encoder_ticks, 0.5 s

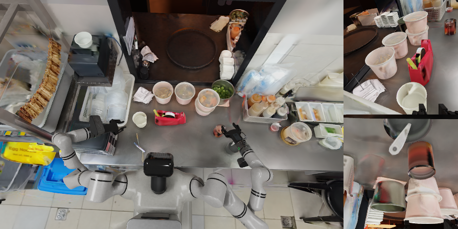R joints -31 83 -56 -121 -85 -59 -35, 334 -372 200, 84 23 -50, -30 95 -7, 61. L joints -9 -92 46 106 89 106 -119, 327 236 185, 46 -65 -60, -88 -40 -24, 26. Camera -35 -42 1185, 40 0 -92, 3 -100 2
1700,2995,1409,673,1079,1378,1650,61,1943,1005,2577,3255,3062,3256,695,26

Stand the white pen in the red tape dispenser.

1700,2995,1409,672,1077,1378,1651,62,1876,1063,2737,3245,3067,3287,773,25
